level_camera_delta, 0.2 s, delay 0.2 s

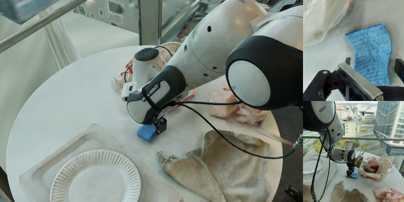R 3 791 636, 6 100 5, 62 1 -78, 69. Camera 813, 0 72 70, 100 0 0

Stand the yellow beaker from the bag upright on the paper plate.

R505406514501504504499
